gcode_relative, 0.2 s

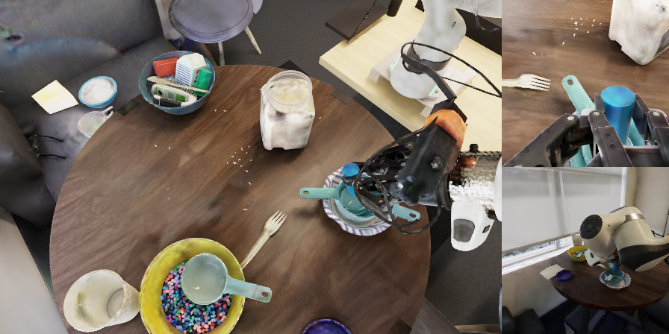R 585 136 109, 19 -72 -67, -97 -25 -1, 30. Camera 886 207 626, -30 -35 -89, -74 67 -1

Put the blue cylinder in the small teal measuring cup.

G91 G1 X-1.4 Y3.8 Z-4.5 A-0.7 B0.5 C1.2 S0.0
